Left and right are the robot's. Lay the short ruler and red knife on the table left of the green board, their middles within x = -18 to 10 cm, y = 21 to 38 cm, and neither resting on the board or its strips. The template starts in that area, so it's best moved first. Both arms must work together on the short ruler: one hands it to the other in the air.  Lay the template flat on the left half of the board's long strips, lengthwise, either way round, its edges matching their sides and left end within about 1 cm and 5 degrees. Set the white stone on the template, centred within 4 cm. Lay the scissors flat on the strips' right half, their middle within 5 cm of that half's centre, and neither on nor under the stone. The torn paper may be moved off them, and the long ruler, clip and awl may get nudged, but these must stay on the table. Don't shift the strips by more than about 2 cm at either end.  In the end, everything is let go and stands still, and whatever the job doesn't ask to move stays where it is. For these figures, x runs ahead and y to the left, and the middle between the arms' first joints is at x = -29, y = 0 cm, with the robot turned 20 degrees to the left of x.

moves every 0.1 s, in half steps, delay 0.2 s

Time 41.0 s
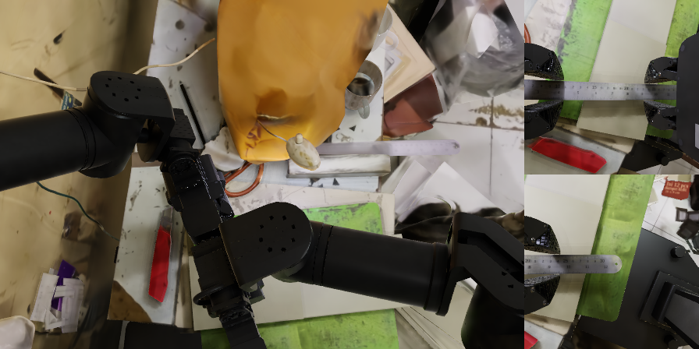C577 R491735245505599485406499465032e565649242 L479735277514592464407500464026e415622264

hold
hold
hold
hold
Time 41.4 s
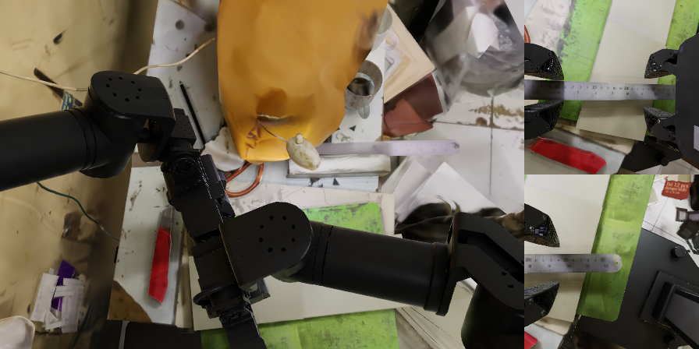C577 R491735245505599485406499465045e566649242 L480735277514592464407500464026e415622264

R505472509506506499500
R513442516512512498500
R508454515510508500500
R513484520516512500500 L472502502500510500490
R525500531526520498500e535488489 L442506505502522502490
R527504532530524499500e536490486 L423510512503524504490
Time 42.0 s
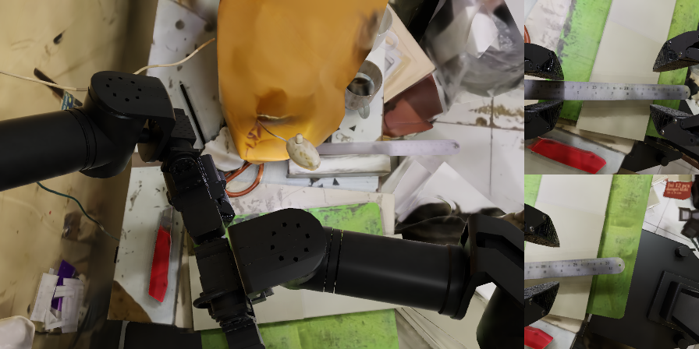C577 R492728248505600492404502472045e570647241 L479735277514592463406501465026e415622264

R527504534530522498500 L423508512502524502490
R520506537528522498500 L425506513502524502490
R516508538528524498500 L425508511502524502490
R511512543528524498500 L429508513504522499490
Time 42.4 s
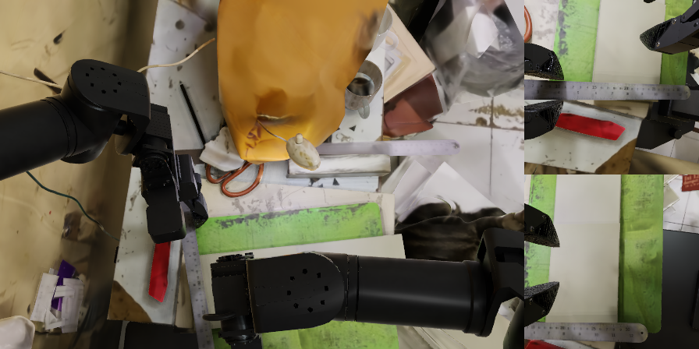C577 R497728257506599513401508490045e575647239 L465736278507593463401500483026e413623264

R505514546528524498500 L429510511504522501490
R498516555528524498500e470516504 L435516510502520502490
R495518559528524498500e461516510 L445524508500516500490
R492518566530524496500 L456534507500510502490
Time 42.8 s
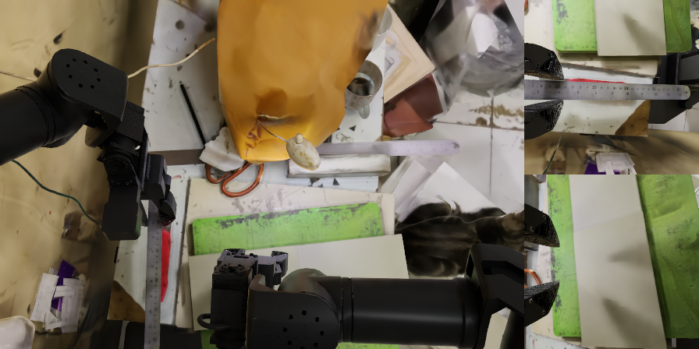C577 R498729267511595531401509507045e575650236 L453738280501593464400500498026e411623263

R492518566530524496500 L466540505502508502490
R495516533516514498500 L484526500
R498514529514512498500 L492518499
R498512541518516497500 L498516502
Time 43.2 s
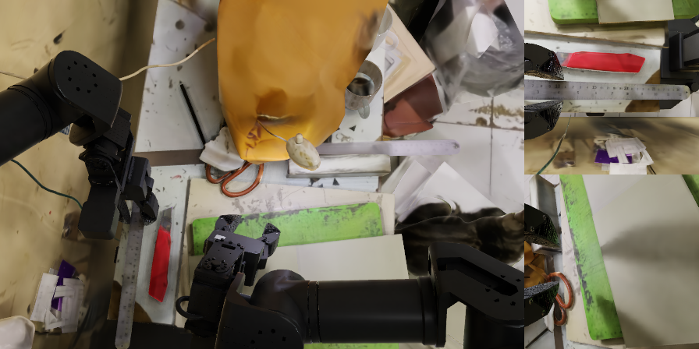C577 R496731281519585548404506527045e565655238 L443744281497594465400500507026e414629262

R495514537518516497500 L496518501
R499510520510508499500 L498510500
R500510514508506499500 L498508500
R501508520510508499500 L500506500
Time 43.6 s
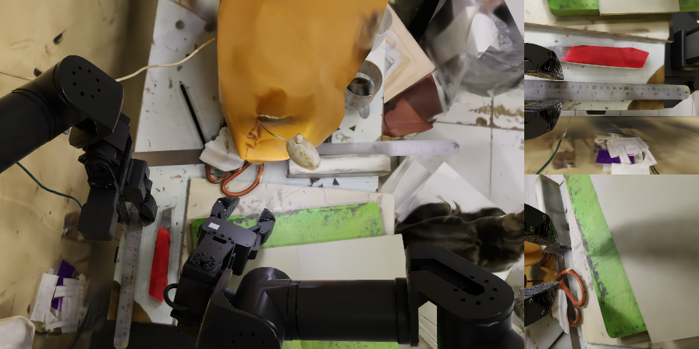C577 R495733288525579556407503537045e559658237 L442747281497594465400500508026e415631262

R499510518508508499500e474504504 L502506500
R500508514506506499500e479502505 L502506500
R500504516506504497500 L500506500e501516496
R500502516506506497500 L500504500e501516494
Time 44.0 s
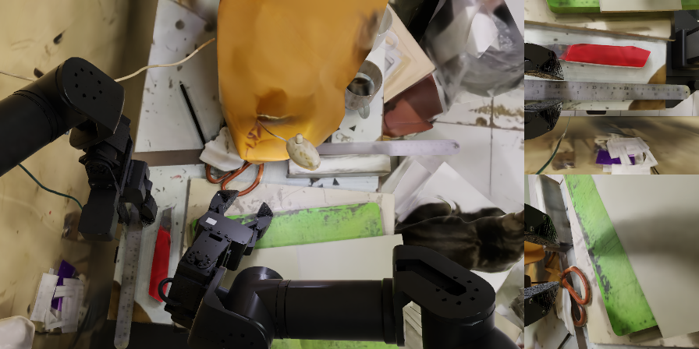C577 R495734292528576559409501541045e555660237 L442748281497594465400500507026e416633262

R500504514506506499500 L502502502
R500506510506504499500 L500502502
R501506508504504499500 L498504502
R501504504
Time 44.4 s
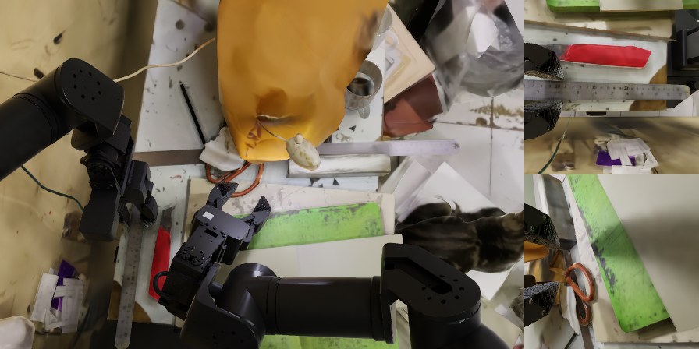C577 R494734295530573561410500544045e552660238 L442749281497594465400500508026e416634261

hold
hold
hold
hold
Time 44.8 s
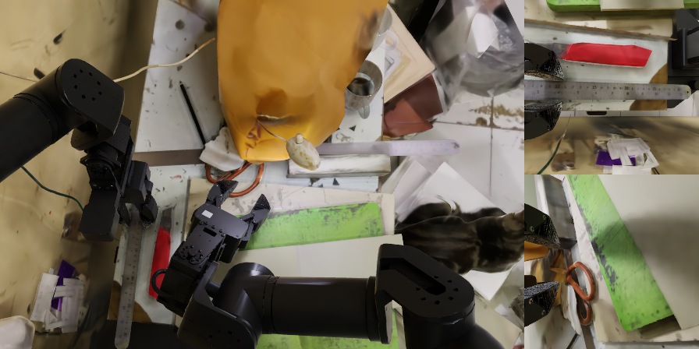C577 R494735296531573561411500546045e551661237 L442750281497594465400500508026e416635261

hold
R505510507502500500473 L500500500500502500517
R509520517500502500473 L500500500500502500517
R513526518500504500479 L500500500500500500515
R511524517500504500492 L500500498500500500507
R510526513 L500472500
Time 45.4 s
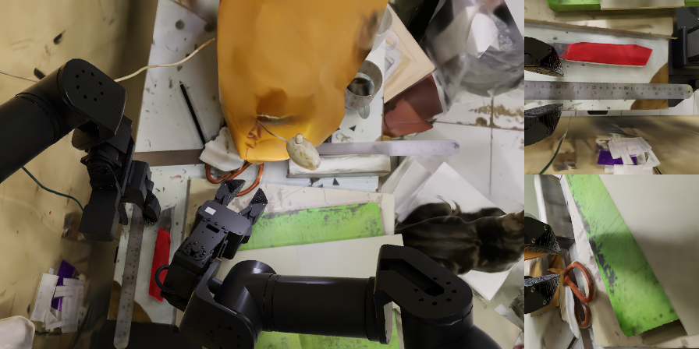C577 R495737298531572562411499546023e550661237 L442750281497594465400500508037e416634261

R508524513 L500442502
R507520509 L500424514
R505516505 L501426518
R505514503 L499434518
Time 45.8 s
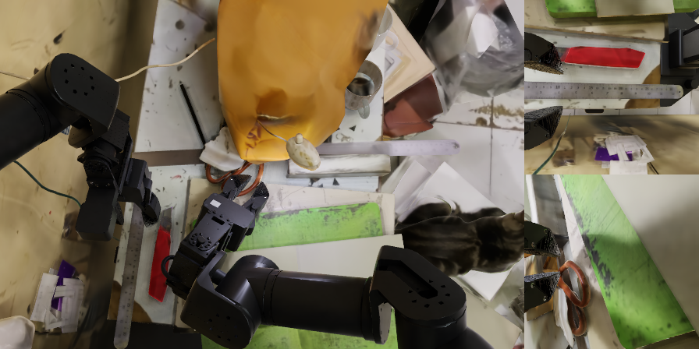C577 R497742301532572562412499547019e549662236 L442743281496593465400499508042e412630262

R502510502 L498460510
R502508502 L497468509
R502508502 L497468507
R502508502e500510490 L498466512
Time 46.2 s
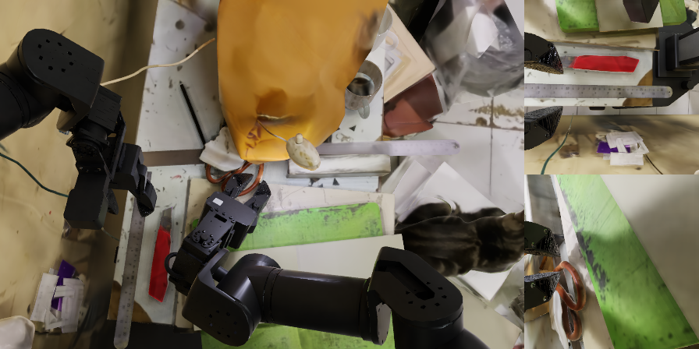C577 R498744302532572561412499547019e548663235 L443732283497594465400500508042e408622263

R502506500e500510490 L495472509
R502506500 L495478507
R504504501 L497482505
R502504502 L497486505
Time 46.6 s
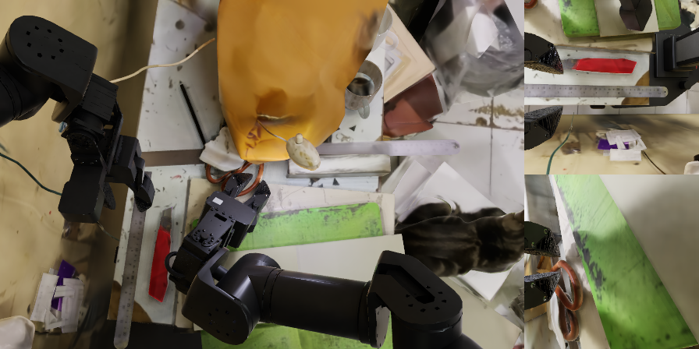C577 R497745302532572561412499547019e548664234 L443727285497594465400500508042e407619263

R502504500 L497486505
R502504500 L497486505
L497486505
L496488503
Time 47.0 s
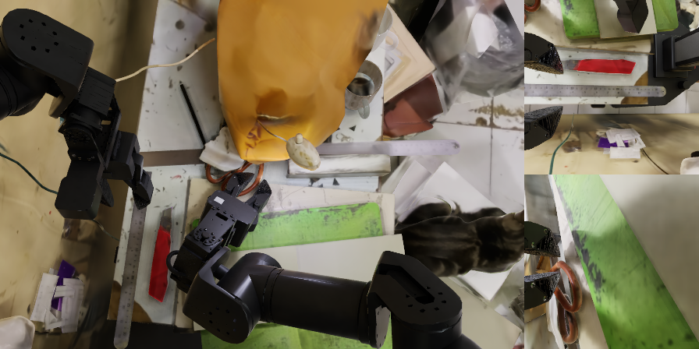C577 R498746303532572561412499548019e548664234 L443724286497594465400500509042e407618263

L496494501
L496498501
L496498501
L496498501
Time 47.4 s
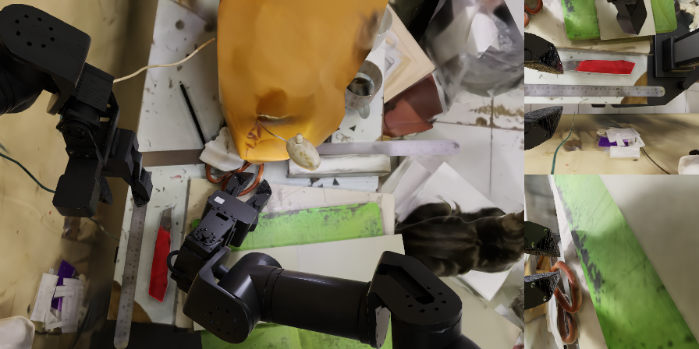C577 R498746303532572561412499547019e548664234 L443722286497594465400500509042e406616263

L496498501
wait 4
R501504504
R503508506
R503504504
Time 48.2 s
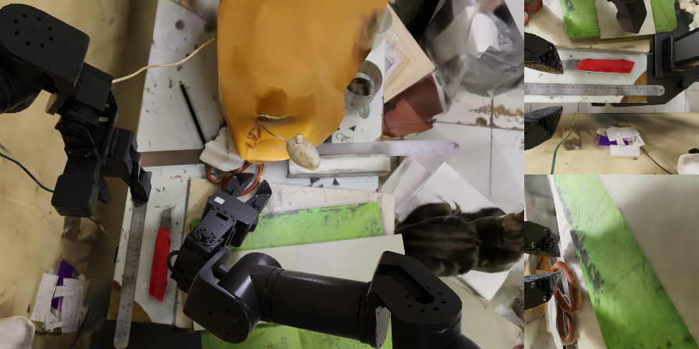C577 R498746303532572561412499547019e548664234 L442722286497594465400500509042e406616263

hold
hold
hold
R498500500500500500481
R498500500500500500481
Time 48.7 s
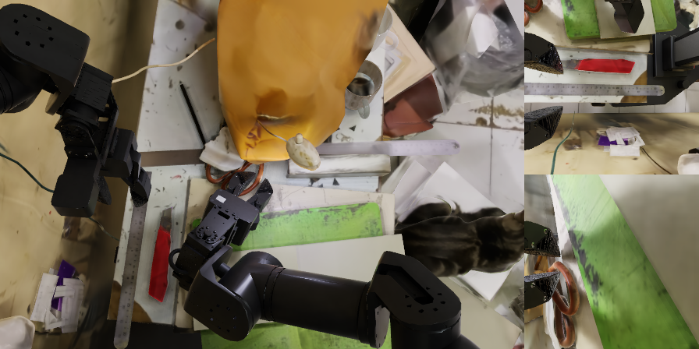C577 R499747303532572561412499547019e548664234 L442722286497594465400500509042e406616263

R500500500500500500488
R500500500500500500489
R500500500500500500489
R495482495491500507490
R492464489484500515490
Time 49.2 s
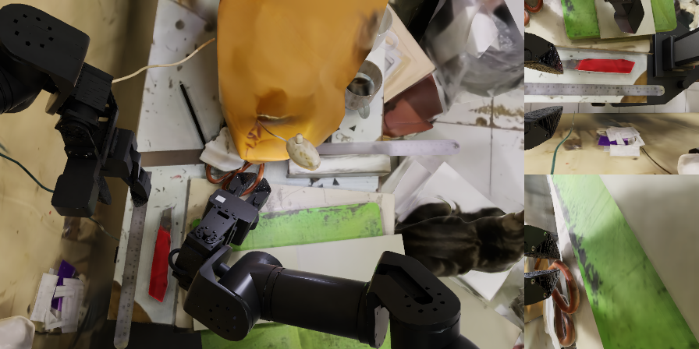C577 R498747303532572561412499548012e548664234 L442722286497594465400500509042e406616263

R486448488483500519490
R478446485483500521490
R472454476485498519490
R473460470488496514490
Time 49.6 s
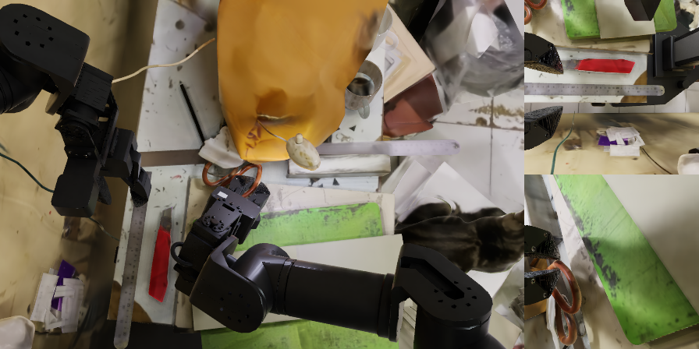C577 R497741300525582552412497548012e555661236 L442722286497594465400500509042e406616263

R481468456491486509490
R491474451493476509490
R509484452499468504490
R522490456502464502490
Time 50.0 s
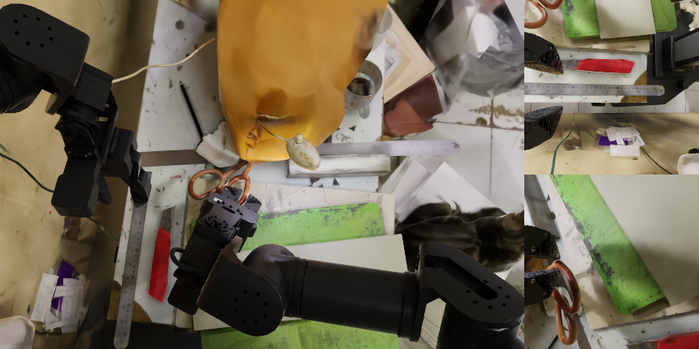C577 R492735292514588545410493542012e562658236 L442722286497594465400500509042e406616263

R528496457504462499490
R529494461504462499490
R529494461504462499490
R531494463504462499490
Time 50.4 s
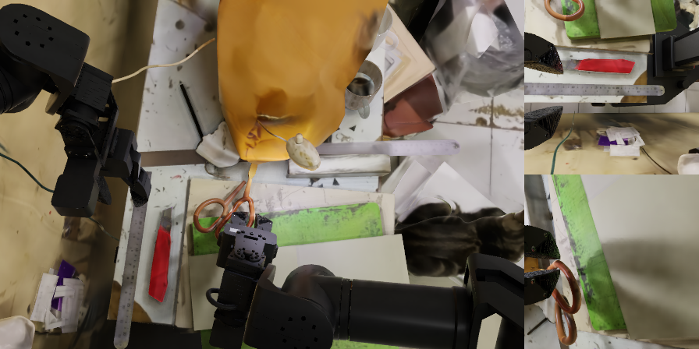C577 R496734282501588547402492517012e576653232 L442722286497594465400500509042e406616263

R533496463504462497490
R535494464506462497490
R540494468506462499490
R546496469506464499490
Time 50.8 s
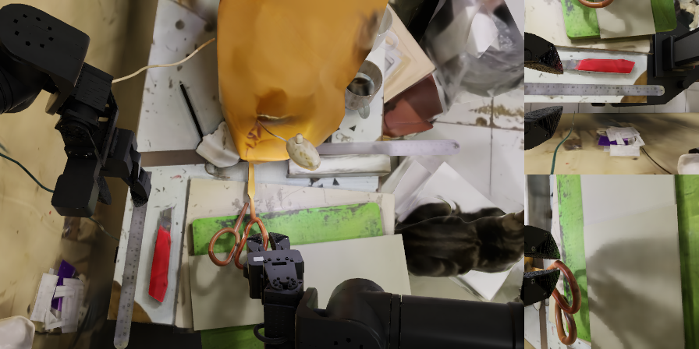C577 R502733274488587548401492489012e589646228 L442722286497594465400500509042e406616263

R559494477506464499490
R566494480506464499490
R575494491508468499490
R576494493508468499490
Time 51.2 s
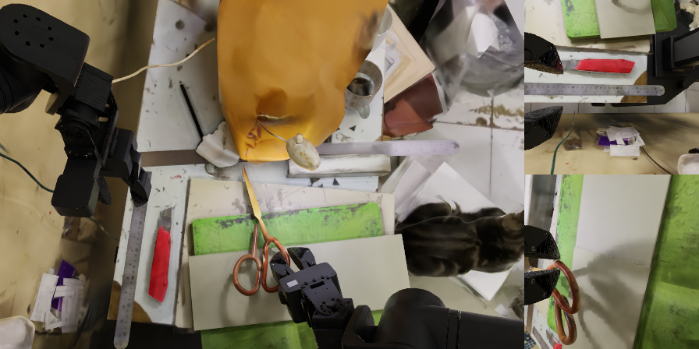C577 R511733267475585545408493462012e600636220 L442722286497594465400500509042e406616263

R560496497508478499490
R559496499508478499490
R562496493506472501490
R558496497506480499490
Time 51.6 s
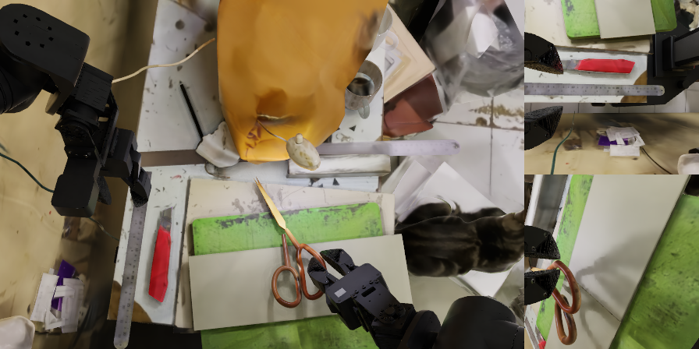C577 R524733265465583543418496443012e609626209 L442722286497594465400500509042e406616263

R557500502506478501490
R557500500507468505490
R569506504509466503490
R559506505509466505490
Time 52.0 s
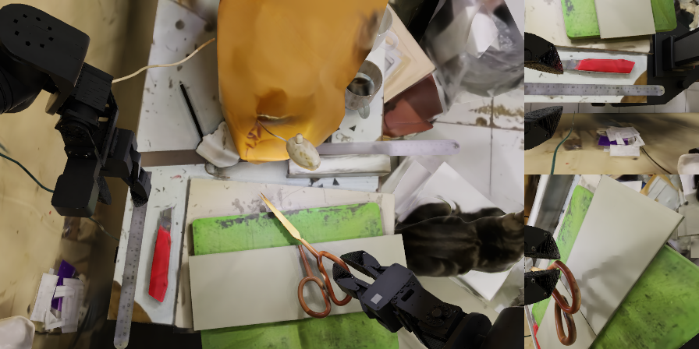C577 R534732263455581538431496427012e613621200 L442722286497594465400500509042e406616263

R550508507507466507490
R548512507505466509490
R542514508505466509490
R541516506505468507490
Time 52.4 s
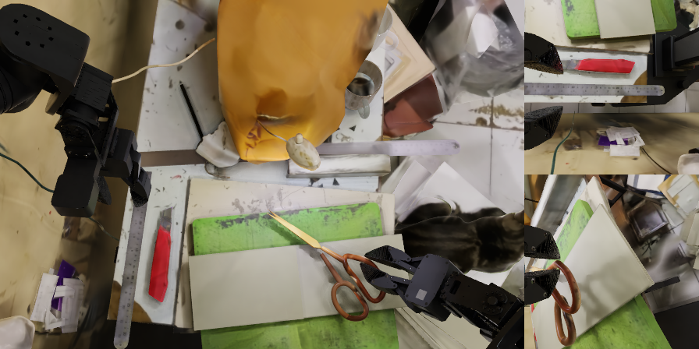C577 R544733264441576529453498412012e614619195 L442722286497594465400500509042e406616263

R527512504503480504490
R521516503502488502490
R510516500503486504490e492524513
R514520500503486504490
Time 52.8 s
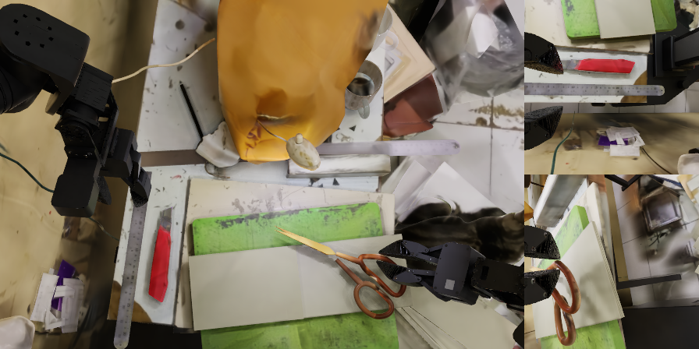C577 R550735265433572520470498405012e613622199 L442722286497594465400500509042e406616263

R512516502503490504490
R508510501
R504508499
R498508500
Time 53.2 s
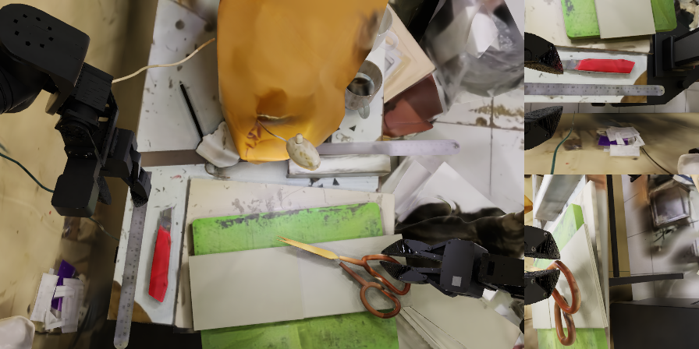C577 R552738265430570516478499403012e611626202 L442722286497594465400500509042e406616263

R498512500
R500512500
R500510498
R500504498
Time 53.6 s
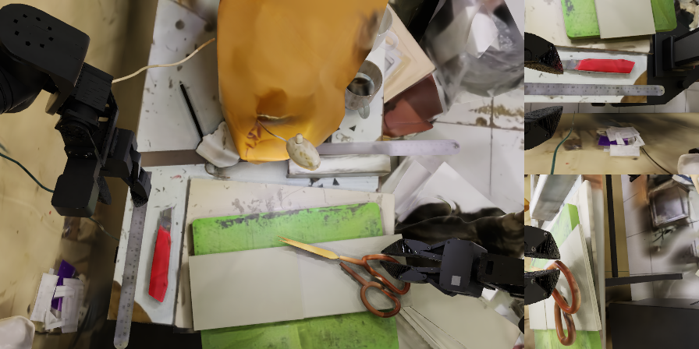C577 R552739265430570515478499402012e610627203 L442722286497594465400500509042e406616263

hold
hold
hold
R500496500500500500540
R500492500500500500540
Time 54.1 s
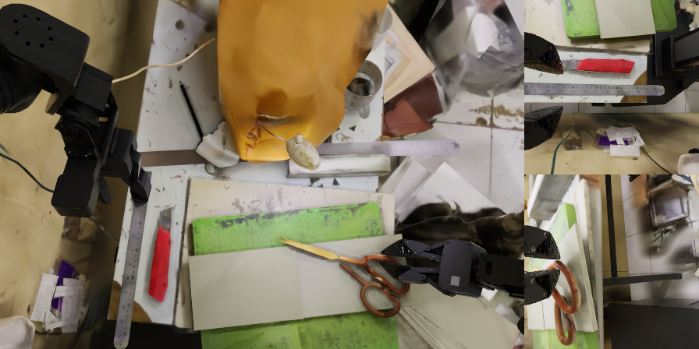C577 R552740265430570515478499402012e610628204 L442722286497594465400500509042e406616263

R506470499500500500540
R510450500500500500527
R501450532501496494514
R487460559504490487507
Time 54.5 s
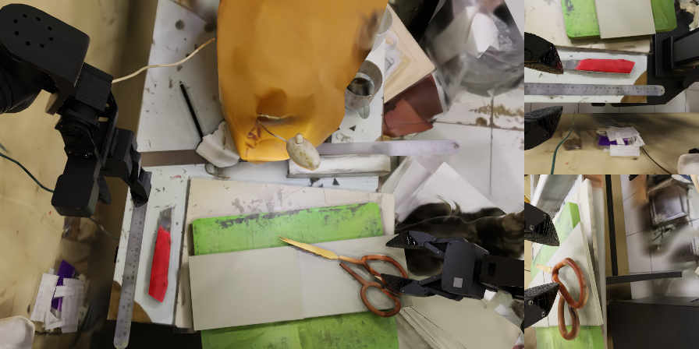C577 R553737264430570515478499402051e611626202 L442722286497594465400500509042e406616263

R479464562506490489500
R477476562504490487500
R478488566502490484500
R469482577504488485500
